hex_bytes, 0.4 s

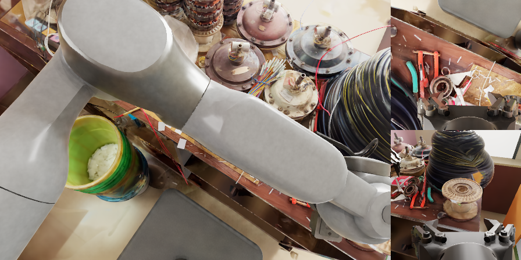R 366 577 -198, 28 58 77, 95 -4 -32, 89. L 196 615 93, -1 97 25, -99 -5 15, 87. Camera 737, -2 95 32, 100 2 0

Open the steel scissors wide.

8008008008008008000008198187AD80380C7F7000
